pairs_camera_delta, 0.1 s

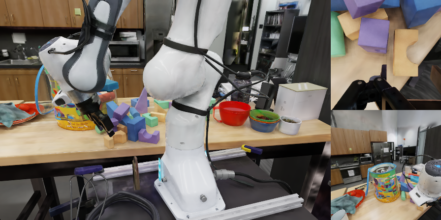R -212 76 764, 28 74 61, 71 27 -66, 63. Camera 421, 0 -93 -37

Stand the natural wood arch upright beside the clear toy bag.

position x=+3 y=+15 z=+9 rotation rx=+0.0 ry=-0.1 rz=+0.0 grip=+1
